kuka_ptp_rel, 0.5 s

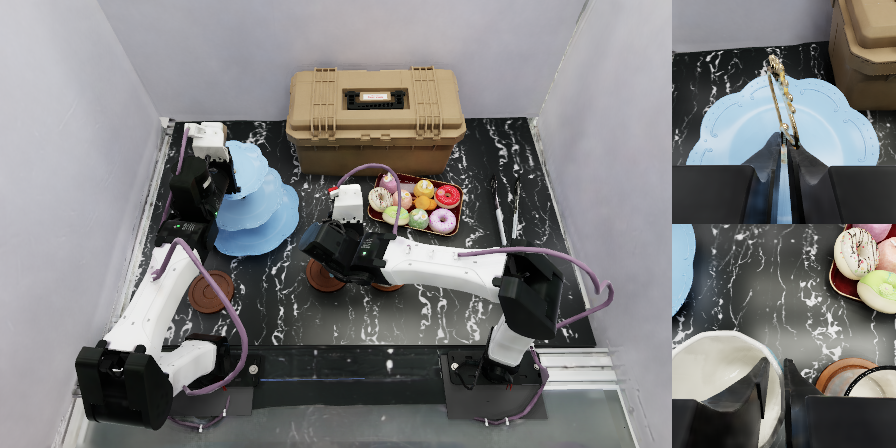R joints 68 98 72 -29 52 45, 264 17 154, 87 2 -49, 5 -100 4, 11. L joints -7 63 49 1 -4 2, 375 263 271, 98 -6 -19, -7 -100 -4, 5. Camera -184 20 947, 51 2 -86, -1 -100 -3

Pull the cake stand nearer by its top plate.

R: PTP_REL {A1 0.17, A2 0.80, A3 -4.02, A4 5.18, A5 -0.08, A6 -0.35}
R: GRIP(0.0)
L: PTP_REL {A1 0.00, A2 0.05, A3 -1.98, A4 2.20, A5 0.00, A6 0.02}
L: GRIP(0.0)
